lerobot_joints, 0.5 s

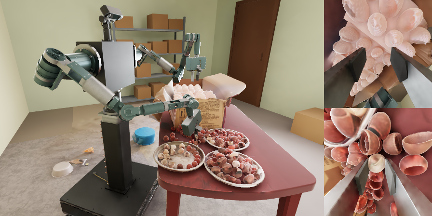R joints -43 103 46 -49 34 73 58, 522 74 37, 14 34 -93, -27 -89 -37, 26. L joints -141 -72 121 -111 -58 138 -23, 450 374 327, 0 0 -100, -58 -82 0, 40. Camera 672 -925 578, -32 88 -34, 94 34 0
{"right_j1.pos": -42.9, "right_j2.pos": 102.8, "right_j3.pos": 45.7, "right_j4.pos": -49.5, "right_j5.pos": 33.7, "right_j6.pos": 73.4, "right_j7.pos": 57.9, "right_grip.pos": 32, "left_j1.pos": -141.5, "left_j2.pos": -71.8, "left_j3.pos": 120.6, "left_j4.pos": -110.8, "left_j5.pos": -58.4, "left_j6.pos": 138.3, "left_j7.pos": -22.7, "left_grip.pos": 50}

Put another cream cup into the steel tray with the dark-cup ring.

{"right_j1.pos": -42.9, "right_j2.pos": 93.9, "right_j3.pos": 45.8, "right_j4.pos": -69.2, "right_j5.pos": 37.2, "right_j6.pos": 87.9, "right_j7.pos": 67.7, "right_grip.pos": 28, "left_j1.pos": -141.5, "left_j2.pos": -71.8, "left_j3.pos": 120.6, "left_j4.pos": -110.8, "left_j5.pos": -58.4, "left_j6.pos": 138.3, "left_j7.pos": -22.7, "left_grip.pos": 50}
